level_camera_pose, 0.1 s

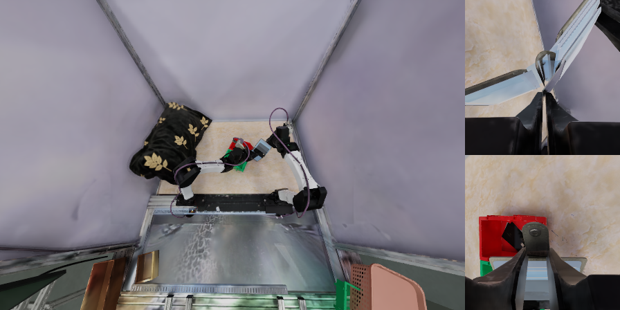R 221 725 513, -1 62 79, 80 48 -36, 20. L 134 784 441, 76 23 60, 45 -86 -24, 3. Camera 972, -3 87 49, 100 4 0
R555681378499562579580548464020 L534696360576523560545414476003

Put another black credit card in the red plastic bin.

R554681378498563578580548464000 L534695360576522561544414476000
